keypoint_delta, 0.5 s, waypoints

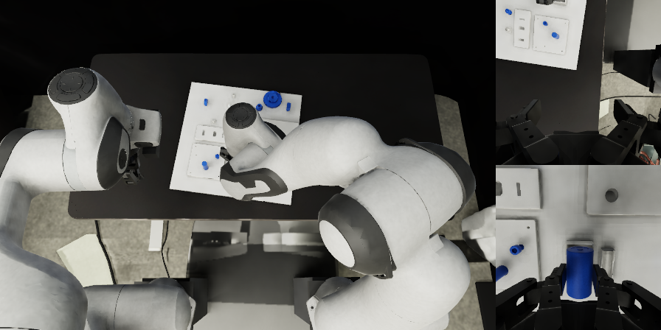R -17 1042 341, 0 100 0, 99 0 -14, 31. L -249 780 266, 1 100 0, 2 0 -100, 85. Camera 1108, 0 95 31, 100 0 0

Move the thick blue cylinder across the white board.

R499513501530500495470500504
